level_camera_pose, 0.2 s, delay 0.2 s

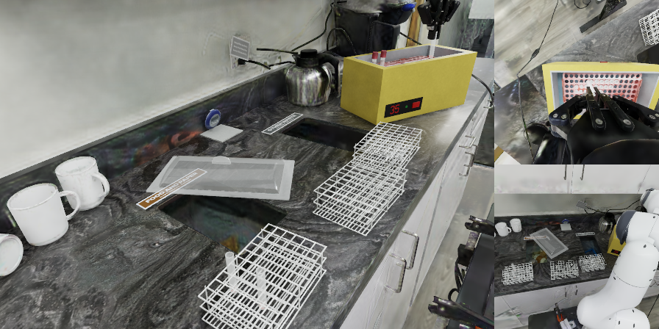R 529 190 1037, 3 100 -2, -93 2 -36, 12. Camera 414, -3 49 87, 100 7 0
R632548509503600498407502464012

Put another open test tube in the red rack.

R632551510500600500407500465000
